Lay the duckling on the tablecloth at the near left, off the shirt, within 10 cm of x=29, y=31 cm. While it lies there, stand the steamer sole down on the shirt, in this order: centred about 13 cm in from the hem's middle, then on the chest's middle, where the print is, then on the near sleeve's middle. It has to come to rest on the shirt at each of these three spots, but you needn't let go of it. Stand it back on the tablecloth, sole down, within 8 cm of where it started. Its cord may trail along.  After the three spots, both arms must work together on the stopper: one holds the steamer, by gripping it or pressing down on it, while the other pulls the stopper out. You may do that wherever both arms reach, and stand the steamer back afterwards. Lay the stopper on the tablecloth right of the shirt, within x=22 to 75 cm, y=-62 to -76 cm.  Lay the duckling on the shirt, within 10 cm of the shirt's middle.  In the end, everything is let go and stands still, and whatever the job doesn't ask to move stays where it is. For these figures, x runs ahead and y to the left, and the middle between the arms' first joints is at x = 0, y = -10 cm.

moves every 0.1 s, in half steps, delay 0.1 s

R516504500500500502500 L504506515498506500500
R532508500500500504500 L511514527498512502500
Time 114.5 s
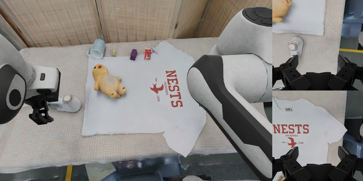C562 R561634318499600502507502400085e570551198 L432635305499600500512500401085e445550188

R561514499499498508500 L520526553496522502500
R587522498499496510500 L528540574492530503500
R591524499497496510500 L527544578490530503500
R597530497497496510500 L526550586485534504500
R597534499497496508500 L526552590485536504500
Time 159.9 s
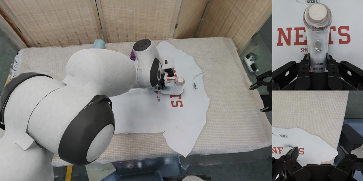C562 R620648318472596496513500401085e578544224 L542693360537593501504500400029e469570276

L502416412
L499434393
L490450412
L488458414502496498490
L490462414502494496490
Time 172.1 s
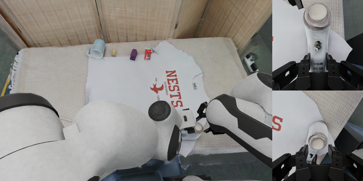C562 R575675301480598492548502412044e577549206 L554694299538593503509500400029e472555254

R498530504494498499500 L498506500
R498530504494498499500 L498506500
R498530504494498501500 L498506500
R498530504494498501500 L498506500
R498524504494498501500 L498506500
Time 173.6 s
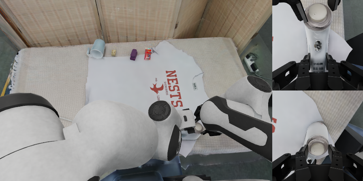C562 R574682301481597488549499413044e578546216 L554694299538593503509500400029e472555254

R500496502 L498506500
R498496498 L498506500
R496496496 L498506500
R496496496 L498506500
R496496496 L498506500
R496496496 L498506500
R496496496 L498506500
R496496496 L498506500
R496496496 L498506500
R496496496 L498506500
R496496496 L498506500
R496496498 L498506500
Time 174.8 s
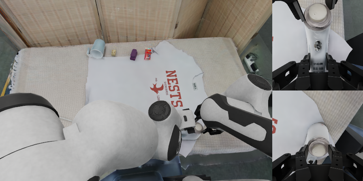C562 R574682301481597488549499413044e578545217 L554694299538593503509500400029e472555254

R496498498 L498506500
L498506500
L498506500
R500500498502500500460 L498506498
R500500498500500500460 L498506500
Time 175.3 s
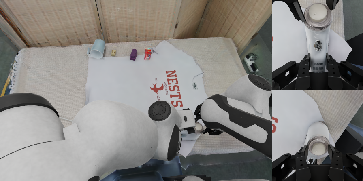C562 R574681301480597488549500413043e578546216 L554694299538593503509500400029e472555254

R502500500500500500460 L498506500
R504500500500500498471 L498506498
R502500498500500498472 L498506498
R502500498500500498472 L498506498
R502500498500500498472 L498506498
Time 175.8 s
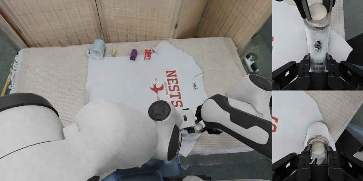C562 R574681301480597489549500413028e578546215 L554694299538593503508500400029e472555254

L498506498
L498506498
L498506498
L498506498
L498506498
L498506498
L498506498
L498506498
L498506498
L498506498
L498508498
L498508498
R502494500 L498508498
R502486500 L498508498
R502478500 L498508498
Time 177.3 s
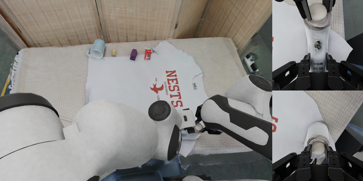C562 R574681301480597489549500413028e577546214 L554694299538593503508500400029e472555254

R502472500 L496508498
R502466500 L496508498
R502462502 L494508497
R502450504 L492510497
R502440504 L492510499
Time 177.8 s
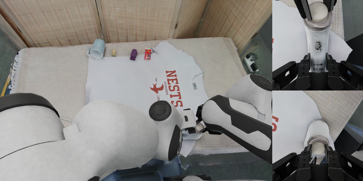C562 R574679300481598489549500413028e577547211 L555694299538592503508500400029e472555254

R531440514 L490510499
R558452523 L490510499
R587472530 L490508499
R603490534 L488508499
R603502534494498501490 L488508499
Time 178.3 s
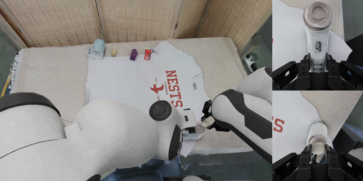C562 R579670302481598492548502412028e576549204 L555694299538592503508500400029e472556254

R601516534492496501490 L488488499
R597524534490496499490 L488470499
R591530533488494499490 L482440500
R587532534490494497490 L475412503
R571530533490496497490 L475406503
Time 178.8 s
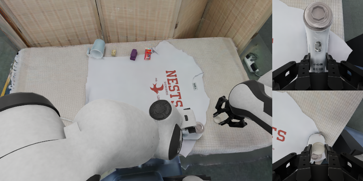C562 R593669306479597492547503412028e578547211 L554693299538592502508499400029e471555253

R564532534492496497490 L456396511
R562532536494496497490 L436398513
R558532535496496498490 L422408511
R556532537 L402426515504502504490
R554532539 L389442517504504504490
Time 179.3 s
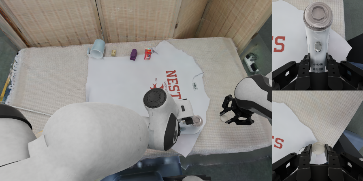C562 R601672308481598491548501412028e578545219 L548683305539592502509498400029e465550247

R554532541 L383452520504506504490
R544528537 L408458509
R544530539 L412458508
R544530539 L414456508
R547532542 L406456511500504498490
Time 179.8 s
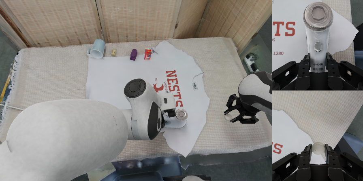C562 R606673310481598490548501413028e579544225 L534683311536593502507499400029e460548245

R542530539 L423454505
R544530539 L418452508
R548532540 L416452508
R551532542 L408452511500504498490
R546530538 L425454501
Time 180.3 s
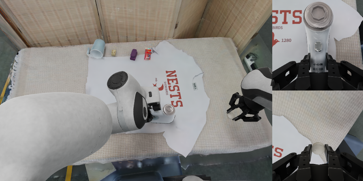C562 R610675312480598490548501412028e579544231 L520683318536593501506499400029e457547244

R548532538 L423454503
R550534540 L419454503
R554534541 L411454506502504498490
R548532538 L428456499
R550532538 L422456499
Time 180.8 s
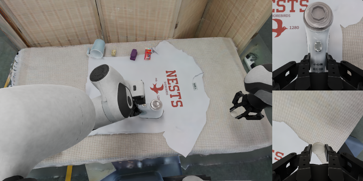C562 R615677314479597490548502412028e579544238 L506683324537593501505500400029e453547244

R552534538 L420456497500506500490
R556534541 L409456499500506500490
R550532536 L426454493500506500490
R552534536 L422454495
R554534537 L420454497498506500490
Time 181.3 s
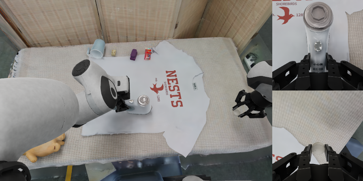C562 R620678317479597490548502412028e579545245 L493683329537593502505500400029e450546245

R558534539 L413454500498508500490
R552532534 L430454496498506500490
R556534535 L428454499500506500490
R557536533 L427454501500506500490
R561536533 L419454503500508500490
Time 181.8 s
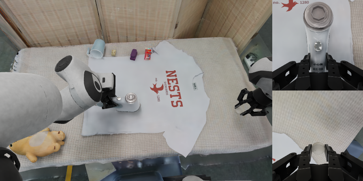C562 R624680320479597490548502412028e579546252 L478683332537593501503500400029e447546245

R557534529 L436456498498506500490
R557536529 L430456498498506500490
R557538531 L428458499498506500490
R559540533 L417460500498508500490
R551536530 L436464496496506500490
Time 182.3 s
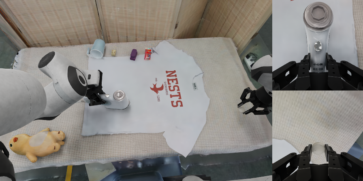C562 R629682322479597491548502412028e579547259 L464681336537593502502501400029e444546246

R549540530 L430466498496506500490
R545542531 L428470497496506500490
R544544533 L417472500496508500490
R539540529 L436474498496506500490
R537544529 L430474498494506499490
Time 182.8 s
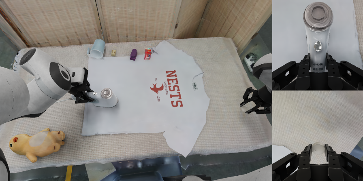C562 R634685324480597490548501412028e579550265 L448680338537593502501502400029e440547247

R535546526 L428474496494508499490
R535550526 L418472496494508499490
R533544526 L434472494494506499490
R531548524 L430470494494506499490
R527550523 L427470491494506499490
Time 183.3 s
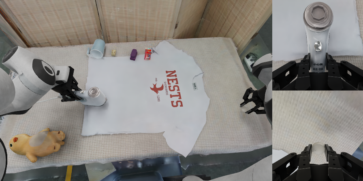C562 R636688324479597490548501412028e580552269 L435681340537593502499502400029e437548250

R525554523 L418470492494508499490
R527550523 L437470490494506499490
R527552523 L430470492494506499490
R527554523 L428470492494506499490
R527556523 L418470492494508499490
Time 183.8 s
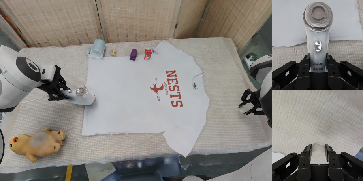C562 R636692325479597489548501412028e581554272 L421681341537593501498502400029e434550254

R527552523 L437470490494506499490
R528550521 L432472492494506499490
R528550521 L428476492494506499490
R528548521 L428476492494508499490
R528550521 L433486490492506499490
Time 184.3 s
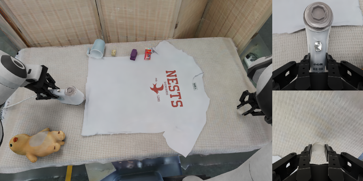C562 R636696325479597489548500412028e581555275 L406682343537593501496503400028e430553259

R528554521 L441496489492506499490
R528552521 L459508489492506499490
R526550521 L473514487492506499490
R526544521 L489500489494504499490
R526540521 L497498490
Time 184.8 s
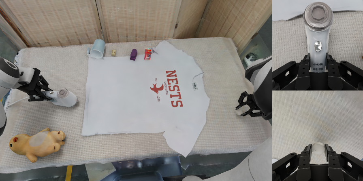C562 R636699325479597489548500412028e582557277 L397688342536593499494501400028e426556264

R526538521 L499492494
R526538521 L500490496
R526538521 L502484496
R526538521 L504482498
R526538521 L504482498
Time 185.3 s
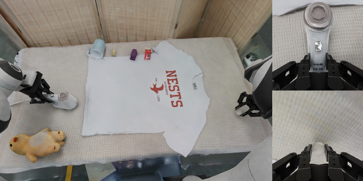C562 R636700325479597489548500412028e582557279 L396694341536593497493499400029e426559268

R526538521 L506484501
R526538519 L506490501
R523540513 L506494501
R516538504 L506496501
R510532497 L506496501
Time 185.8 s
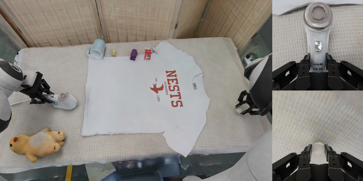C562 R638701328480598491549502413028e582559281 L396694341536593497493499400029e425559268

R507528495 L506496501
R507524495 L506496499
R505522493 L506496499
R505520495 L506496499
R504516496 L506496499
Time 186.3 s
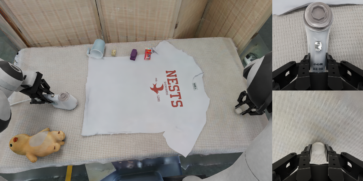C562 R639704328480598490549501413028e582560283 L396694341536593497493499400029e425559268

R504510498 L506496499
L506496499
L506496499
R498494502 L506496499
R498494500 L506496499
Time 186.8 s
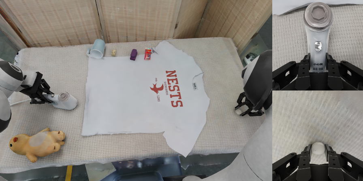C562 R640706327481597488549499413028e583562285 L396694341536593497493499400028e425559268

R496494500 L506496499
R496496500 L506496499
R496496500 L506496499
R496496500 L506496499
R496496500 L506496499
R496496500 L506496499
R496496500 L506496499
R496496500 L506496499
R496496500 L506496499
R496496498 L506496499
R496496498 L506496499
R496498498 L506496499
R496498496 L506496499
R496500496 L506496499
R496500496 L506496499
R498500496 L506496499
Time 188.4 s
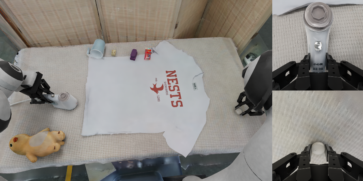C562 R640705328481598489549500413028e583562284 L396694341536593497493500400028e425559268

L506496499
L504496498
L506496499
R504500502498500500540 L502498500500498498540
R505502505498500500540 L500500500500498498540
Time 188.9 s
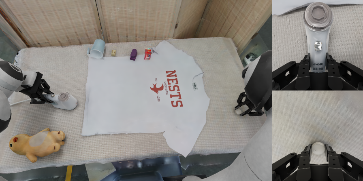C562 R639705327481597489549500413028e583562284 L396694342536593497493500400028e425559268

R505502505498500500540 L500500500500498498540
R505502505498500500540 L500498498500498498540
R505484505498500500536 L496474498500498498536
R505468505498500500523 L492452499500498498525
R506428503498500500510 L480414500500500498513
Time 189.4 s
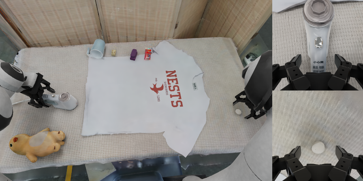C562 R639705328481598490549500413084e582560282 L395696342536593498493500400084e424560269

R506394501 L470382494
R506366497 L461354473
R504350496 L452340448
R500388496 L466370444494498499500
R499416494 L477402419487498509500
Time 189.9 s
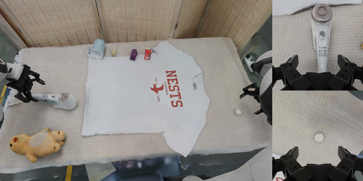C562 R640684329479597492549503413085e581553272 L386679344537593501493504400085e424556264

R501444492492500497500 L488432398482500518500
R501460488491500495500 L497452387477502523500
R503476488489500495500 L505464376477500523500
R505486491491500495500 L508470368481500524500
R507492491491500495500 L508476368483498526500
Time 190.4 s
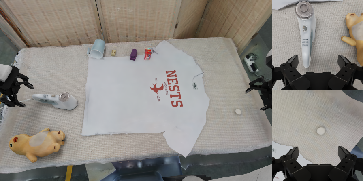C562 R639676329478597493549505413085e581550264 L381674332528596491490494401085e425552256

R507496491491500495500 L508480366485498526500
R507496491491500495500 L510480364487498527500
R507496491491500495500 L510482368487500525500
R507496493491502495500 L511482372489500525500
R506496499495502495500 L512482383489498523500
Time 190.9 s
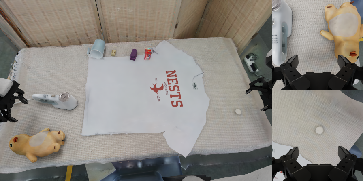C562 R639676328479597490549502413085e580549263 L377675314514597482489483402085e428547245

R504498500 L512482395491498521500
L513482409494498517500
L511482423496498516500
L510484431496496514500
L510484437496496514500
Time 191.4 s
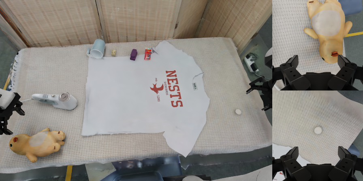C562 R640675328481597489549500413085e580549264 L377675301504597476489477403085e430545236

L509484443499496512500
L511484445499496512500
L510484447499496512500
L510484447499496512500
L510484449499496512500
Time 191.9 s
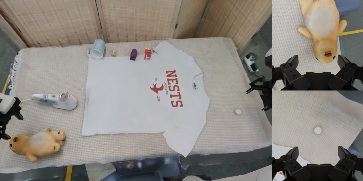C562 R640675328481597489549500413085e580549264 L376675297501597474489474404085e431544234

L511484455499496510500
L511482459501496508500
L512482465501496508500
L512482467501496508500
L512484467501496508500
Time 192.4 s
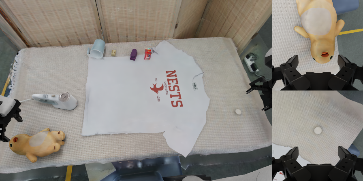C562 R640675328481597489549500413085e580549264 L376675295500596474490474404085e431544232

L512484467501496508500
L511484471501496506500
L510482481
L505482491
L500484500
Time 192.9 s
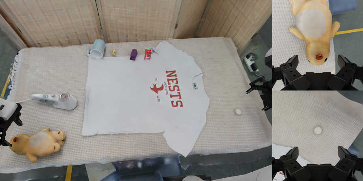C562 R640675328481597489549500413085e580549264 L377675291498596473492473404085e432544228

L498490504
L498496504
L498502504
L498504502
L498504502
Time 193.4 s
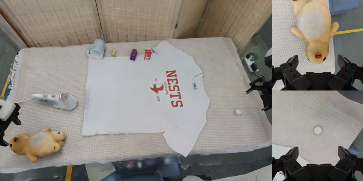C562 R640675328481597489549500413085e580549264 L378673291497597475492475404085e434543225

L498504502
L498504502
L498504502
L498504502
L498504502
L498504502
L498502504
L498500504
L495498505
L496496504
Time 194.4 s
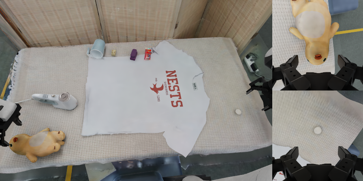C562 R640675328481597489549499413085e580549264 L378674291497597474492474404085e433543226

hold
hold
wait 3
L505518495
L507536491500502500500
L510560485
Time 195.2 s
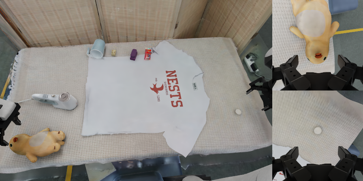C562 R640675328481597489549500413085e580549264 L377674291497596473492473404085e433543227

L512582481502504500500
L511590479
L509586477
L506560485
L502550486
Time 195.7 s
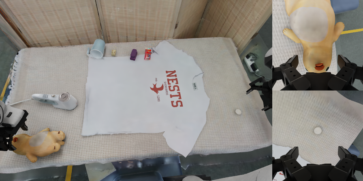C562 R640675328481597489549500413085e580549264 L379687287498596472491472405085e430545235

L501542490506502501500
L501540490506502501500
L501534490506502501500
L503532490506502501500
L503528492506502501500
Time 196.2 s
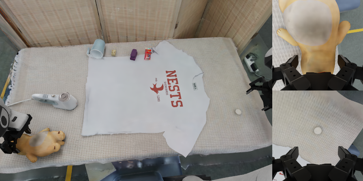C562 R640675328481597489549500413085e580549264 L378693286498596472491471405085e428546240

L503526492506502501500
L501526490506502501500
L501526490506502501500
L501526490506502501500
L503520492506502501500
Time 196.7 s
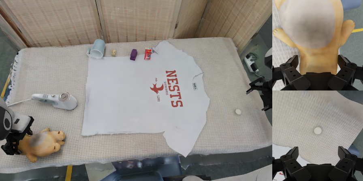C562 R640675328481597489549500413085e580549264 L378696285497596472491471405085e427547243

L503516494506502501500
L503512494506502501500
L502510496506502501500
L502508496506502501500
L502508496506502501500
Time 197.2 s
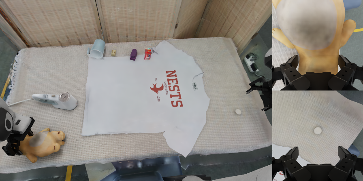C562 R640675328481597489549500413085e580549264 L378698285497596472491472405085e427547244

L503506494
L502504496
L502500496
L502498498
L502496500
